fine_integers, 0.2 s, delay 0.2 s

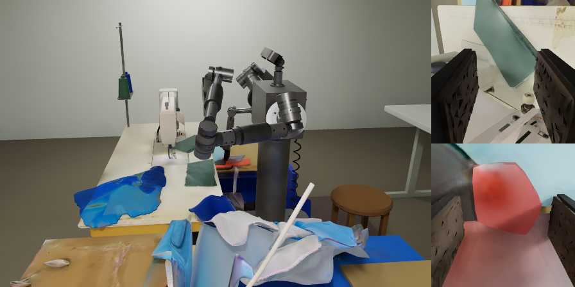R 119 -522 33, 10 0 -100, -33 -94 -3, 47. L 290 22 492, 0 -70 -71, 0 71 -70, 31. Camera 429 1714 951, -10 -93 -34, -99 11 0
11855,-52227,3264,-30818,5209,-1486,4747,29016,2212,49231,48,-29074,11887,3053

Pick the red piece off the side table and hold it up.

11865,-52317,3286,-30818,5209,-1486,3725,28973,2321,49008,75,-29084,11820,2980
